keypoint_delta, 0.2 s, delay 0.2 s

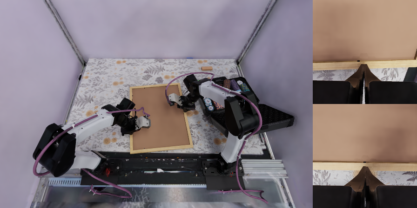R 152 815 433, -40 91 -5, -10 1 99, 0. L -148 817 299, 39 92 -2, 9 -6 -99, 0. Camera 854, -1 86 51, 100 2 0

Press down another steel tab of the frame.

R500500500500500496500500504 L503495502501501509499499518
